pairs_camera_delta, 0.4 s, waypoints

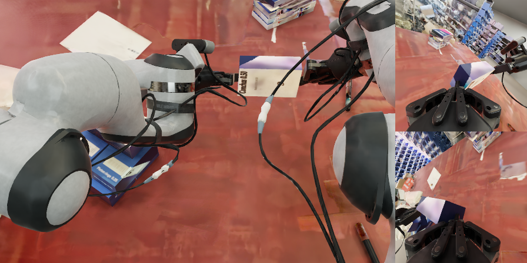R 272 -132 1033, -55 18 81, 83 21 52, 0. L 98 -142 1046, 76 -10 64, 65 18 -74, 0. Camera 953, 0 -58 -82

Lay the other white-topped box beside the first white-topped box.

R: position x=-83 y=+8 z=-51 rotation rx=-10.2 ry=-3.8 rz=+4.0 | L: position x=-15 y=+13 z=-56 rotation rx=-9.7 ry=+4.7 rz=+4.0 grip=-1
